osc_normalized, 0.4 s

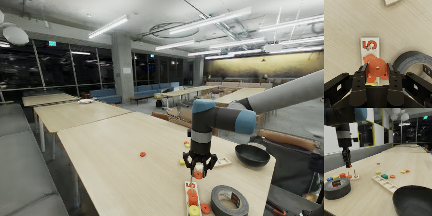R 466 72 115, 0 0 -100, -95 -32 0, 34. Camera 401 542 511, 42 -87 -26, -90 -43 -1

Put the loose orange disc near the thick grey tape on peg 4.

[0.007, 0.004, -0.113, 0.000, 0.000, 0.000, 1.00]
